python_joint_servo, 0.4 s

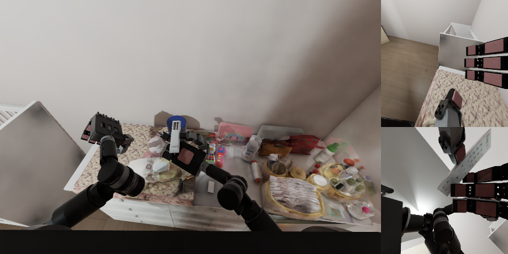R joints 117 -101 -126 -76 -135 -26 -65, 509 61 375, 76 23 60, -20 97 -12, 14, tips -22 92 162, -25 133 161, -38 117 105, -36 139 83. L joints 60 97 -34 -92 56 95 -20, 524 385 278, 40 -9 -91, -39 -92 -8, 61, tips -24 -98 158, -22 -160 172, -29 -182 148, -27 -201 120. Torso joints 26. Base. Camera 111 -2 862, 68 -1 -73, 0 -100 1
right.servo_j([2.042, -1.762, -2.198, -1.326, -2.358, -0.456, -1.143])
right.gripper.move(0.014)
right.move_thumb(-0.022, 0.092, 0.162)
right.move_index(-0.025, 0.133, 0.161)
right.move_middle(-0.038, 0.117, 0.105)
right.move_ring(-0.036, 0.139, 0.083)
left.servo_j([1.052, 1.694, -0.586, -1.611, 0.977, 1.653, -0.342])
left.gripper.move(0.061)
left.move_thumb(-0.024, -0.098, 0.158)
left.move_index(-0.022, -0.160, 0.172)
left.move_middle(-0.029, -0.182, 0.148)
left.move_ring(-0.027, -0.201, 0.120)
torso.move(0.026)
base.move(0.000, 0.000, 0.000)

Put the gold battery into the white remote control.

right.gripper.move(0.012)
right.move_thumb(-0.022, 0.091, 0.163)
right.move_index(-0.026, 0.134, 0.162)
left.move_thumb(-0.025, -0.098, 0.158)
base.move(0.000, -0.014, -0.041)
